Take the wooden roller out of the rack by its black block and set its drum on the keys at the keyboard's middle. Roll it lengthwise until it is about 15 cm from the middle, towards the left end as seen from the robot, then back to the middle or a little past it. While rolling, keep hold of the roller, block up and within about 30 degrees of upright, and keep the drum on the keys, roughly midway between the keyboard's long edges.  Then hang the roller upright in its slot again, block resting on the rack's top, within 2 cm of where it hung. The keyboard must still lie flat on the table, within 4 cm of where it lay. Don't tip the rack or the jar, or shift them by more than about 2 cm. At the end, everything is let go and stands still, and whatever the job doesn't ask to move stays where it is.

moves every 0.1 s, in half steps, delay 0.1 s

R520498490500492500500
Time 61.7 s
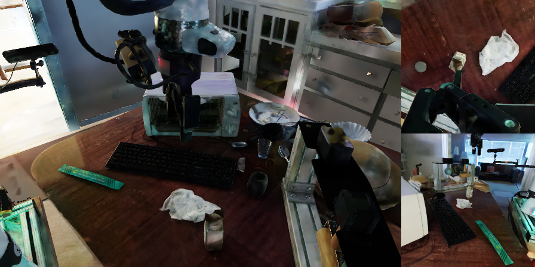C535 R485581360492600498464499593088e382492313

R540496478501486499500
R563492465501476499500
R583490455500470497500
R596490452500468497500
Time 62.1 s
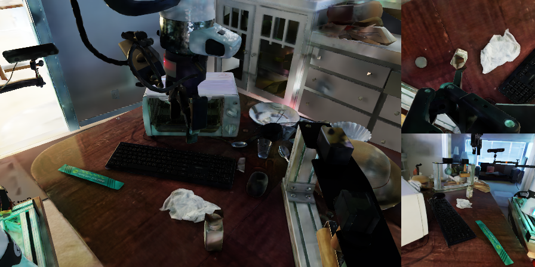C535 R487581359492600498459498591088e384492313

R601490451500466497500
R602490452500466497500
R602490452500466497500
R602488452500464497500
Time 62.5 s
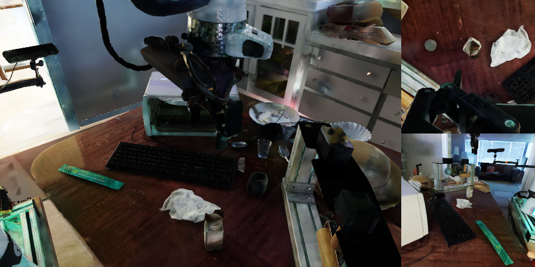C535 R501580351493600499444497583088e392491315

R602488452500464497500
R600488453500464497500
R600488453500464497500
R600488456500466497500
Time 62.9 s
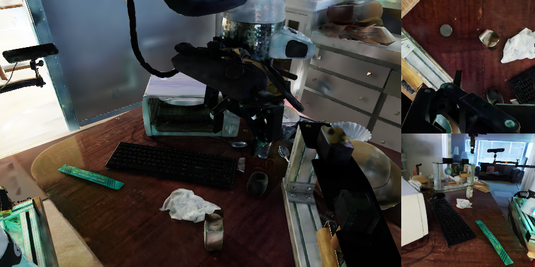C535 R514578343496600498430498572088e401492318

R599488458501466499500
R597488459503466500500
R597488459503466500500
R594488459503466503500
